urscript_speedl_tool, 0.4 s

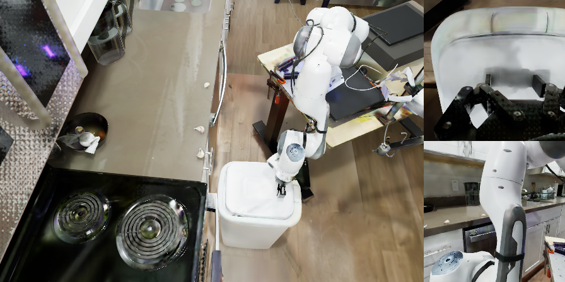R 311 1318 601, 0 100 3, -8 3 -100, 71. Camera 1001, 0 84 55, 100 0 0

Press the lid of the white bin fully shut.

speedl(in_tool([0.000, 0.001, -0.004, 0.01, 0.00, -0.01]), a=5)
rq_move(51)
